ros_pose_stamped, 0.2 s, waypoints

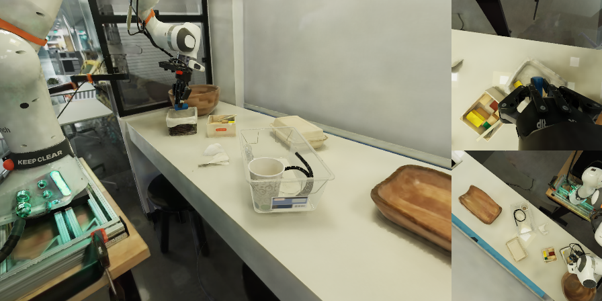R 538 259 135, -32 6 -94, 1 100 6, 28. Camera 19 -696 406, 57 69 -45, 75 -66 -6
pose: {position: {x: 0.5383, y: 0.2587, z: 0.1353}, orientation: {x: -0.001, y: -0.986, z: -0.030, w: 0.164}}
gripper: {position: 0.0282}

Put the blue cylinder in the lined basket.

pose: {position: {x: 0.5395, y: 0.2587, z: 0.1325}, orientation: {x: 0.000, y: -0.986, z: -0.032, w: 0.161}}
gripper: {position: 0.0003}
